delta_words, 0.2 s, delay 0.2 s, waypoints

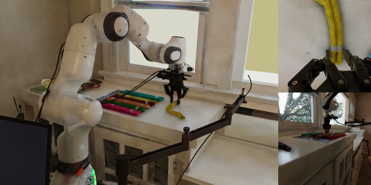R 199 498 1345, 0 100 0, -82 0 57, 38. Camera 513, 0 32 95, 100 -1 0

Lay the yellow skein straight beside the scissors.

R left 4 up 24 near 4 tipaway 0 close 37
